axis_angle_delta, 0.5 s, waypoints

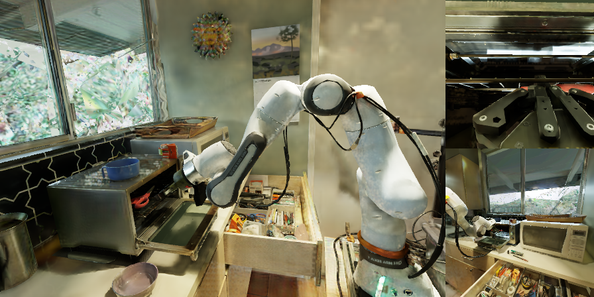R 737 102 150, 82 12 -56, -14 99 0, 3. Camera 193 758 508, 37 -90 -22, -93 -37 -5

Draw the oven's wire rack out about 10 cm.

position: -6.2 -0.8 0.3; rotation: -0.41 0.90 0.17 1.0; gripper: 0.0
